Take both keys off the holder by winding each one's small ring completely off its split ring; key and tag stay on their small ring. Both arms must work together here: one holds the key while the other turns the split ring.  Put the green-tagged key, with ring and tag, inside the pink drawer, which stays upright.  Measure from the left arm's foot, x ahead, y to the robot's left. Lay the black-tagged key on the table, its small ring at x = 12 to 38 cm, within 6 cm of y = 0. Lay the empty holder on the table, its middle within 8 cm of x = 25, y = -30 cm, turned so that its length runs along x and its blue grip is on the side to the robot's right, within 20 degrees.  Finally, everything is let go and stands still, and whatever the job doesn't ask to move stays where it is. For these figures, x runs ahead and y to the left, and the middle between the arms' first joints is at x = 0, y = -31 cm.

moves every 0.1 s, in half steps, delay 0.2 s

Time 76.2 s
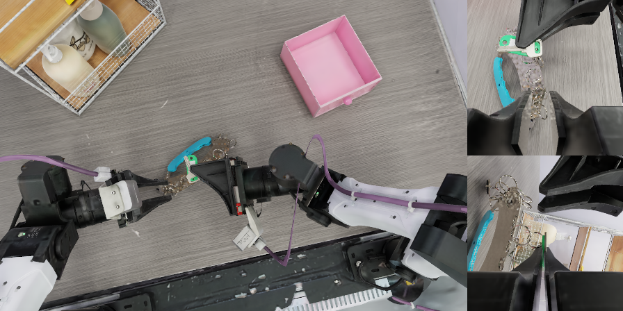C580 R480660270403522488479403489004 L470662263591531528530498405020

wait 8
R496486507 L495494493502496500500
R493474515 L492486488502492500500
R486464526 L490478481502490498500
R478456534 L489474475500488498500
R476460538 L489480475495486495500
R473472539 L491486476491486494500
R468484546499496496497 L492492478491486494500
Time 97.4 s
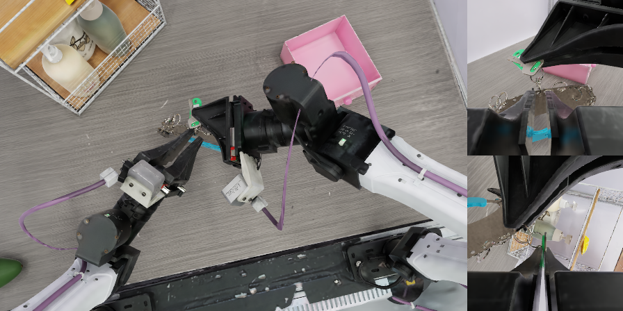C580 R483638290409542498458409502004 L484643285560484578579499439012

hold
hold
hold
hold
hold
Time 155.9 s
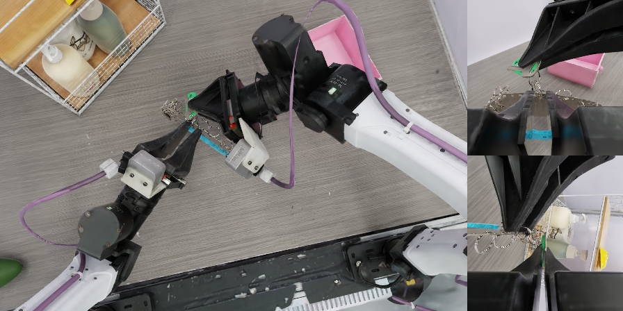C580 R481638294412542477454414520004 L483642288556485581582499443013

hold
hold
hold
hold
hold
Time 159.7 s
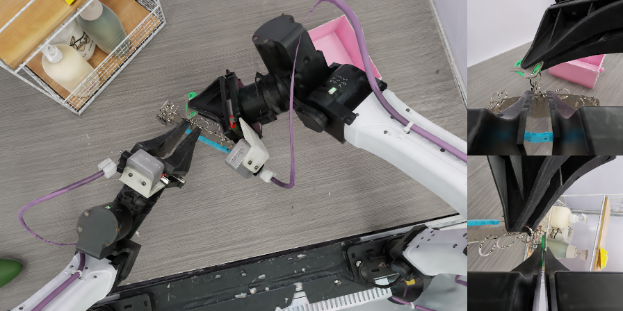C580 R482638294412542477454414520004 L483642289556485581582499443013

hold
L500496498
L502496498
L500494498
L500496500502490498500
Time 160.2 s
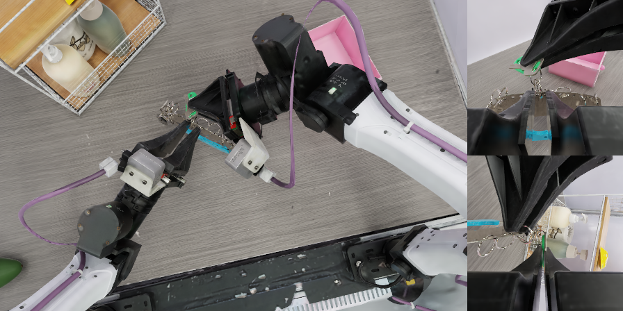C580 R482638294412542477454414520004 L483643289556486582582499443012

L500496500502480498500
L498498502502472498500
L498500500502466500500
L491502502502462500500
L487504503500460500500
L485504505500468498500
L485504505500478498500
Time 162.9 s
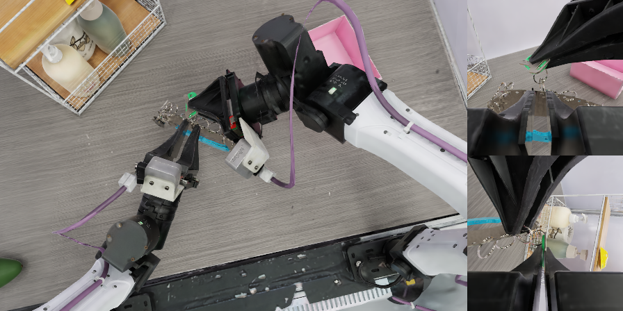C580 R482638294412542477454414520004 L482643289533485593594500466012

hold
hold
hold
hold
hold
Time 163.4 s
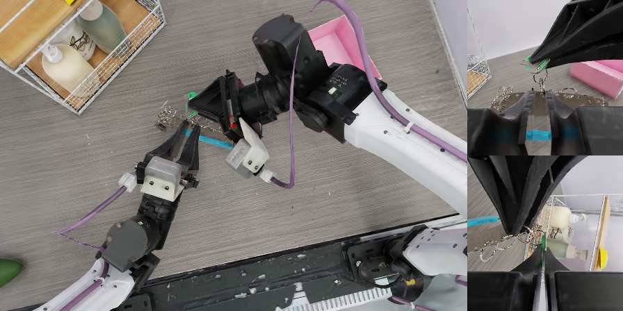C580 R482638294412542477454414520004 L482643289533485593594500466012

hold
hold
hold
hold
hold
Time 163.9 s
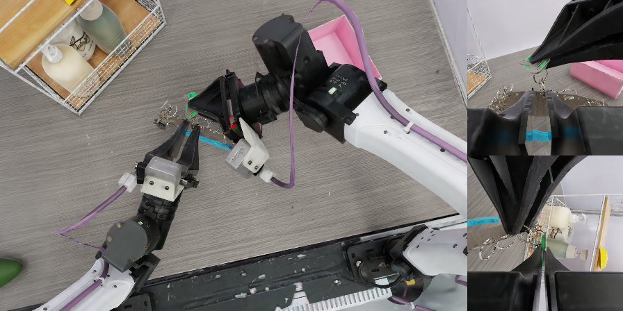C580 R482638294412542477454414520004 L482643289533485593594500466012

hold
hold
hold
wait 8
L502500498500500500488
L502500498500500500488
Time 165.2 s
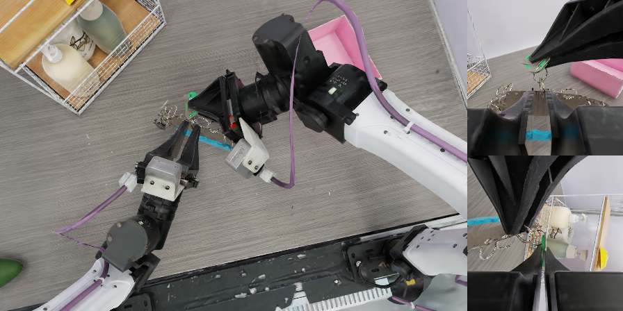C580 R482638294412542477454414520004 L482643289533485593594500466012

L502500498500500500495
hold
hold
hold
L504500499
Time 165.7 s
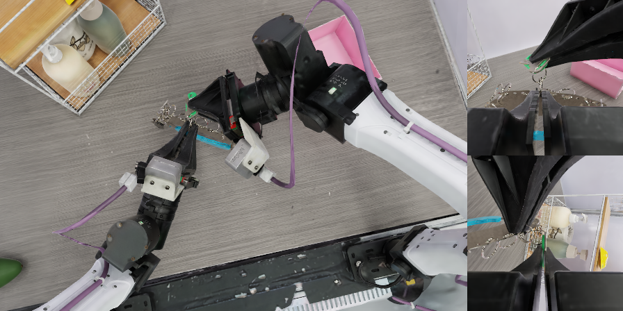C580 R482638294412542477454414520004 L482643289533485593594500466003

L504500499
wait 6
L500496500489506506498
L500494500476514509498
R498498502 L496494499464518515498
L496496499458522516498
R497496504 L498510500453524521498
L502516498451526520498
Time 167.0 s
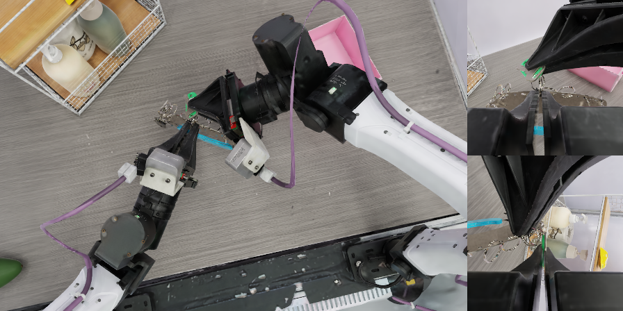C580 R481637294412541477454413520004 L483640289538495592592501462003

R497498504 L501514494450528522498
R495498503 L500510492453528521498
R493498503 L498506489454528523498
R493504503 L499504485456528525498
R493510505495500495497 L499510485457528528498
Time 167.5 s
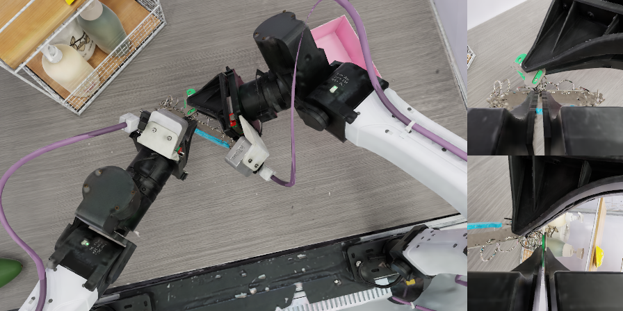C580 R481636295411540477455413519004 L483640291548522585587501451003

R493514505495500495497 L498516489457528530498
R493518505495500493497 L498516489459528530498
R495520503495500493497 L499512487459530530498
R493518503495500495497 L501508486461530531498
R493516503495500495497 L501504486463530531498
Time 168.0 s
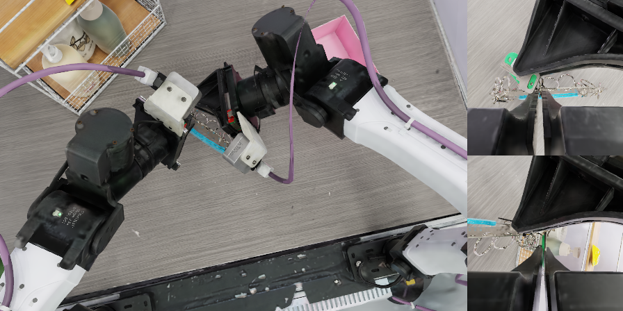C580 R480635296411540478456412518004 L482639291551553568579501439003

R492518500495500495497 L501504486463530531498
R492518500495500495497 L501500486465532529498
R490518498495500495497 L503500486475526519498
R491516496495498495497 L503502486488518510498
R491514494495498495497 L503502486496512501498
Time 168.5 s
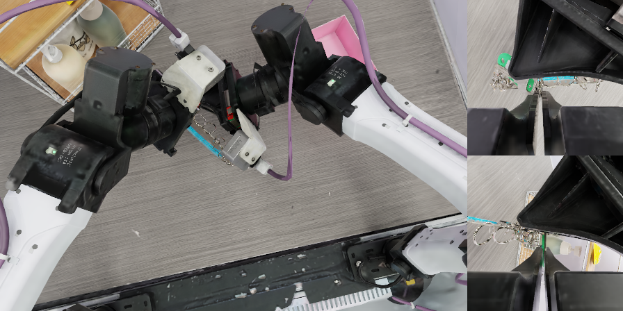C580 R480635297411540478456412519004 L482638292546576546570501429003

R491512494497498495497 L504502489496510499498
R491510494 L506500489496508497498
R493510494 L506500491496506497498
R495508495 L508498493499506496498
R496504497 L509496496499504496498
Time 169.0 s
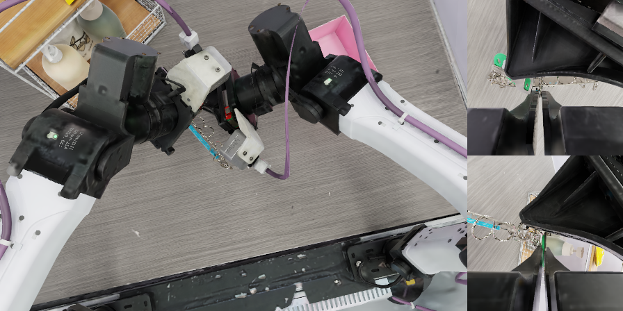C580 R480636297412541477455413520004 L481639291544580541567501426003

L510494500499504494498
L508494500501502494498
L508494502
R497498504 L507494504
R497498504 L508494502
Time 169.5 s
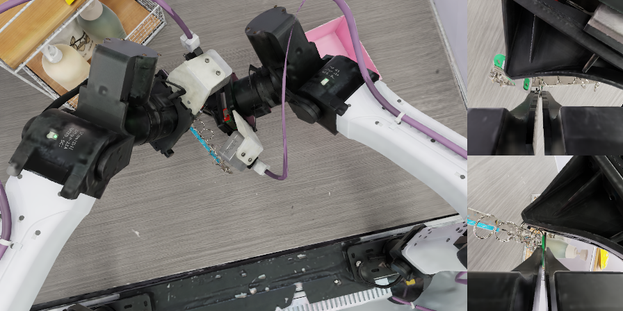C580 R479637296412542476453414521004 L481639290544581539566500425003

R497498504 L507494504
R497498504 L507494504
R497498504 L507494504
R497498504 L507496504
R498496502 L508496502
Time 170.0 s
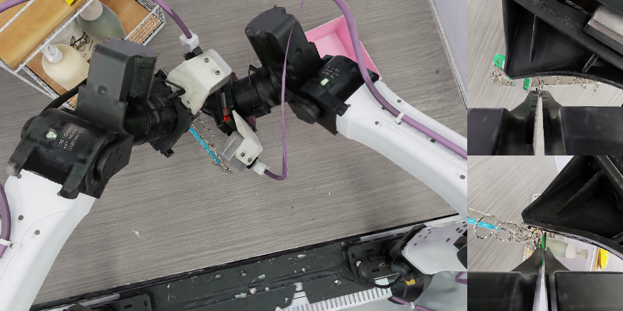C580 R479637296412542476453414521004 L481639290545580539566500425003

L506496501
L506496501
L506496499
L506496499
L506498499
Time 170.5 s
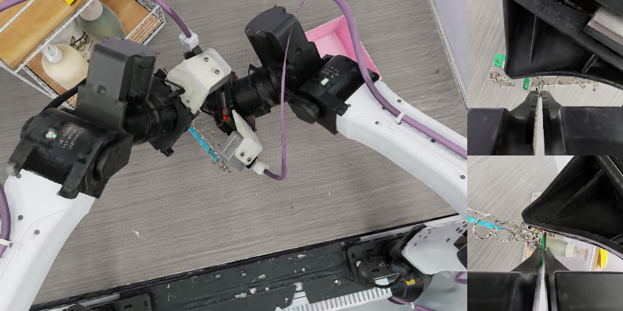C580 R479637296412542477453414520004 L481639290545580540566500425003

L506498499
L506496499
L506496499
L506498499
L506498499
L506498499
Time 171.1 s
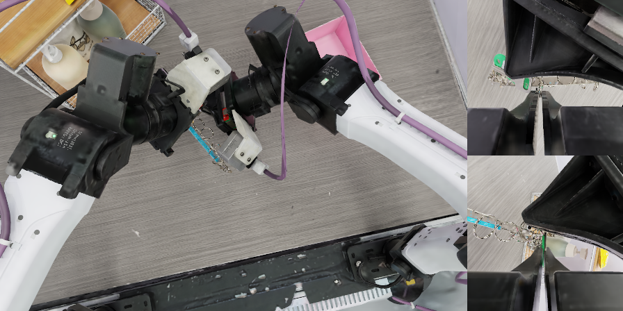C580 R479637297412542477453414520004 L481639290545580540566500425003

L506496499
L506498499
L506498499
L506498499
R498496500 L506498499
R498494500 L506498499
R496492497 L506498499
R496490497 L506498499
R495488495 L507498497
R495488495 L507498497
R493486492 L505498497
R492484490 L505500495
R492486490 L505500495
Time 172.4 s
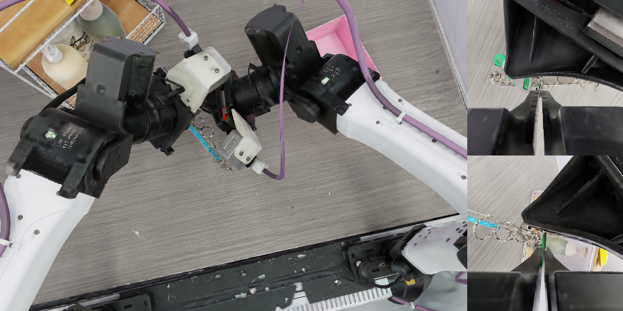C580 R479637297412543478453414520004 L481639291545579540566501425003

R492486490 L505500495
R490486490 L505500495
R492486490 L505500495
R492486490 L505500495
R492486490499496504497 L505500495
R492486490499496504497 L505500495
R492486488499496504497 L505500495
R490482490499496506497 L506500493
R489480492499496506497 L506500493
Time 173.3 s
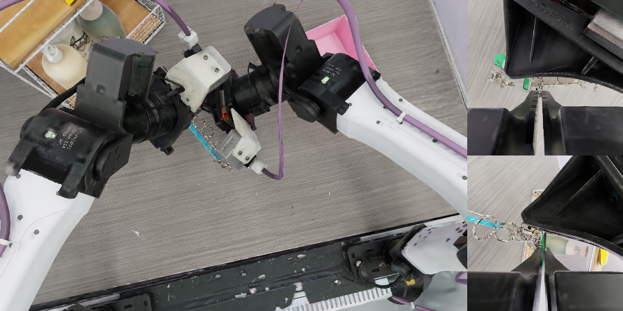C580 R480637297413544479452415521004 L481639291545579541566501425003

R489476494499496506497 L506500493
R489472496501496506497 L506500493
R488468498501496506497 L506500493
R488464498503496507497 L506500493
R489466496502494509497 L506502491
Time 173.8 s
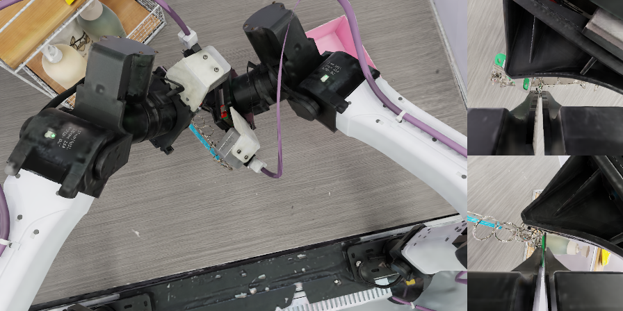C580 R479637297413544479452415522004 L481639291545579541566501425003

R489466496502494509497 L506502491
R489468494504494511497 L504502489
R489468494504494511497 L506502489
R489468494506494511497 L504502489
R489468494506494511497 L506502489
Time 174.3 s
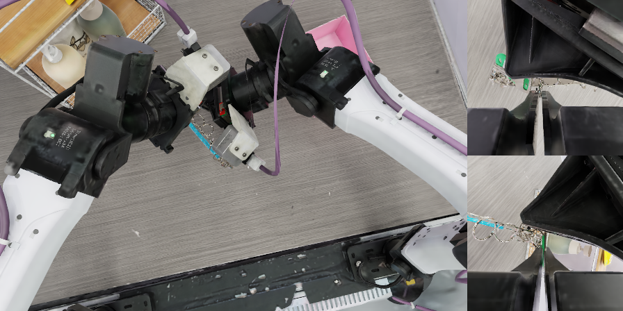C580 R479637298414546479450417523004 L481638291546579542566501425003

R489468494506494511497 L506502489
R489468494506494511497 L506502489
R493480492506494511497 L506502489
R498490491506494511497 L504502489
R502496490506494511497 L506502489
R506504491506494511497 L506502489
R512504492504494511497 L506502489499504496498
R518500494504494511497 L506502489504504493498
R524496495502494509497 L508502489507504487498
R528494496502496509497 L506498489509502486498
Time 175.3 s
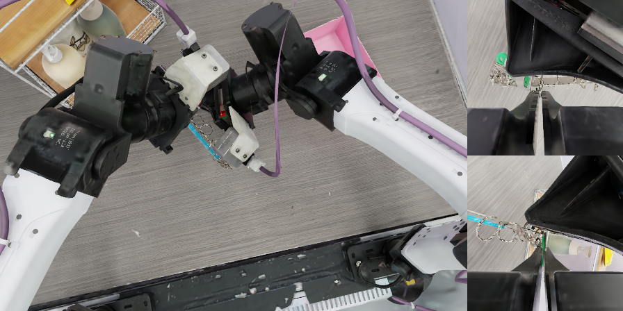C580 R479638298413545479451416522004 L481639291546579541566501425003

R531488498503496507497 L502492490512502484498
R537490498503498507497 L500492490512500484498
R538492496 L498496491512500482498
R540496494 L496500491510498484498
R535494491 L491504492507496487498
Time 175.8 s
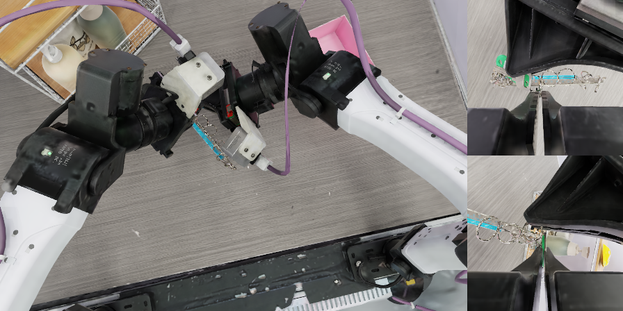C580 R481638298413542476453414520004 L483639291554571546564501423003

R531490490 L487504495506494489498
R528486485 L485506495504492491498
R528484485 L482508496504492493498
R528488485 L482510496501490496498
R522490484 L480516498498490502498
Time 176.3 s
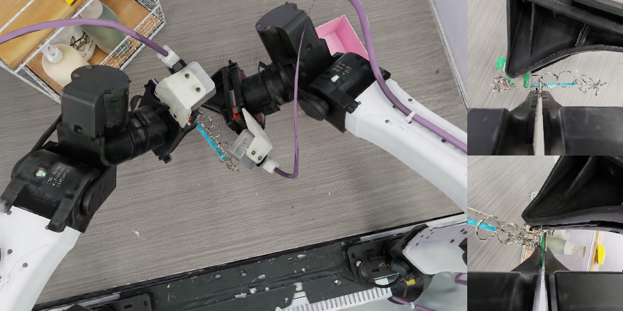C580 R482636297412541477454413519004 L484637290562561549562500421003

R518490483 L480518498495488503498
R518492483 L478520497493488505498
R512490480 L478520497493488505498
R506488479 L478518497492490507498
R505486478 L480516498494490507498
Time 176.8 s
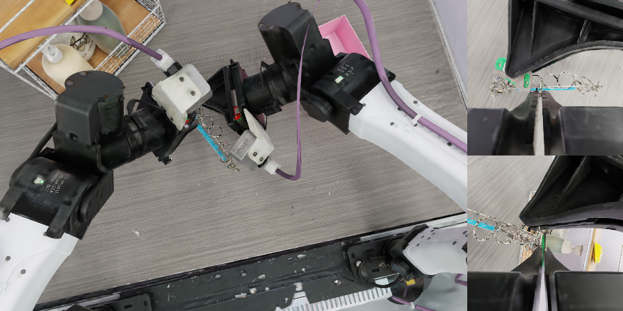C580 R483635296412541477455413518004 L485637290564558550562499421003

R506484481 L482512500496492507498
R510482484 L483510503498492508498
R511482486 L487508503499494506498
R513482488 L489504504501496504498
R514482491 L491504502
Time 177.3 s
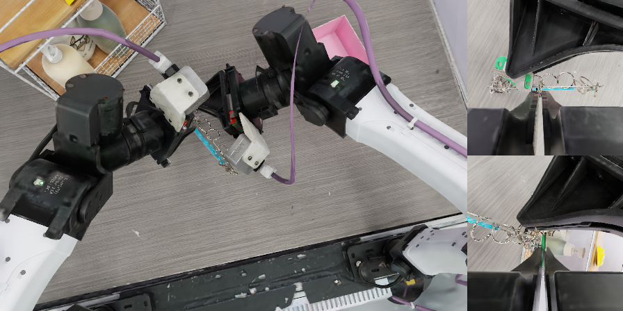C580 R482636295412542477453414519004 L484638289563559550563498423003

R514482491 L494502501
R514484491
R512490492
R509498496 L500504498
R507504497 L500510500
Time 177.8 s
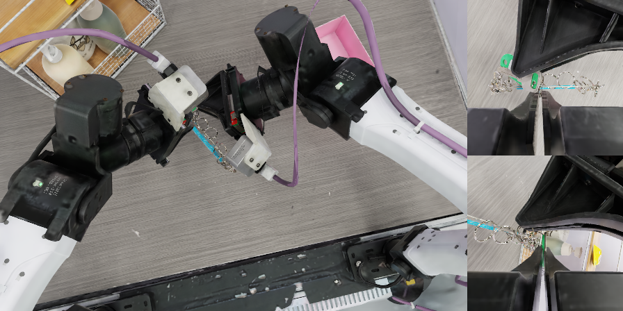C580 R482633294412542478454413519004 L483638290561560552565499424003

R507504497 L500510500
R507504497 L500510500
R505504497 L500510500
R503504496 L500510500
R502504498 L500510500
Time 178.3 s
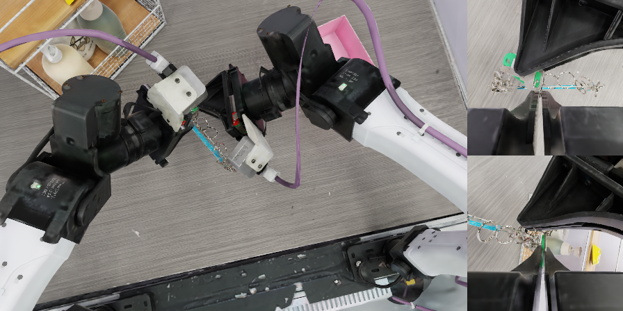C580 R483633294412542478454413520004 L483637290562559552565500424003

R502504498 L500510500
R500504498 L500510500
R499502496 L500508500
L498506500
L498506500
L498504502
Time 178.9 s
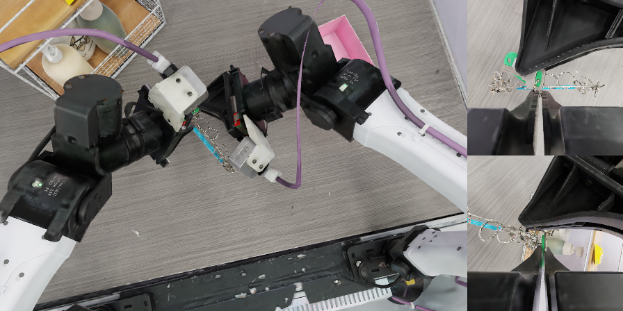C580 R483633294412542478454414520004 L483638289562560551564499424003

L498504502
L498504502
R498496500 L498504502
R498496500 L498504502
R501498504 L498504502
R504498509
R508500512
R508500510
R510506510
R514510509 L496504497
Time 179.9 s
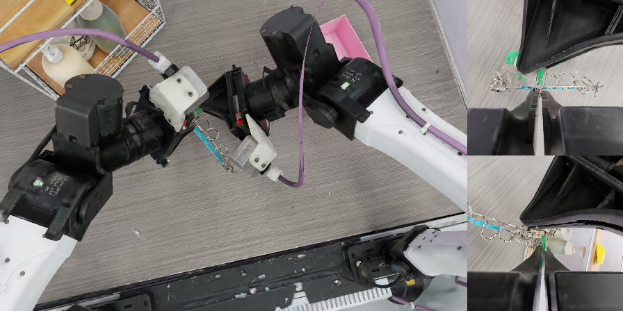C580 R484634294412542477453414522004 L483638290563559551564499423003

R514516509 L496504497
R515518507 L496504497
R512512502 L496502497
R511508498 L496500497
R509502494
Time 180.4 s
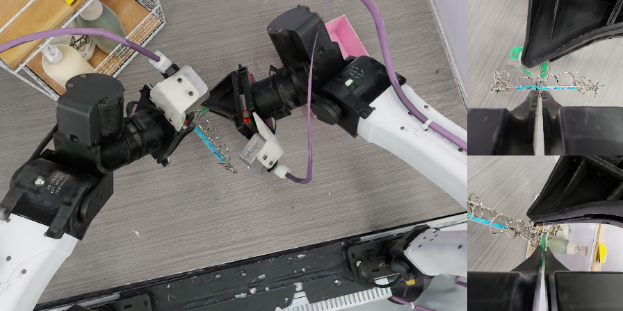C580 R486635294412541475454414522004 L483638290563560550564498423003

R510498490 L498496502
R506492489 L497494504
R504488489 L497494505
R500484492 L494494507
R495480493 L494494509
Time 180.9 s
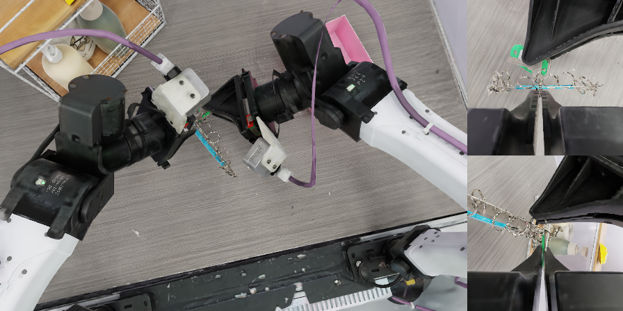C580 R487636293412540475454413521004 L484639288563561549563497422003

R491476492 L494494509
R487474493 L494494509
R483472494 L494494507
R480468496 L494494507
R478472497 L494494507
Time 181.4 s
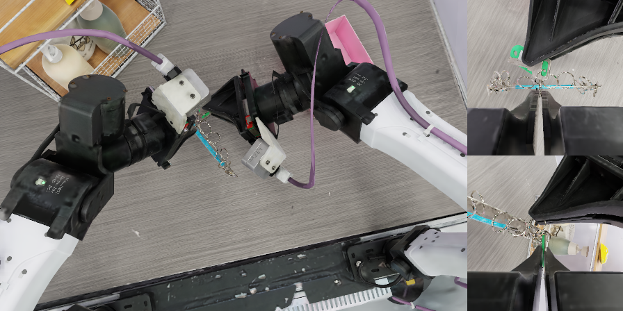C580 R487636293412541476454414521004 L484639288563561548563497422003

R476476497 L494496507
R474480497 L495496505
R472482496 L497498504
R469484500
R466486505
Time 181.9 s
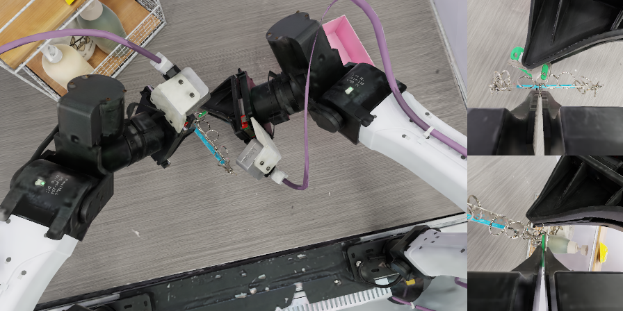C580 R486635293412542478453414522004 L483639289562560550564498423003

R466486505
R468488508
R470490508 L507496497
R472492508 L509496496
R472492506 L509496494
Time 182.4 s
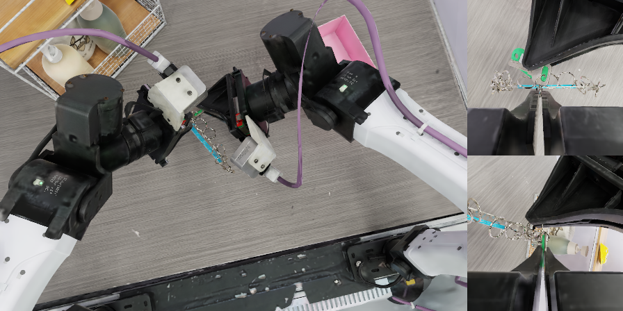C580 R484635294412542477453415522004 L482639290560561552566500424003

R474492507 L511496494499506496498
R474492505 L511496494499506496498
R476492505 L511496494499504496498
R476492505 L509496494
R478492508 L509496496
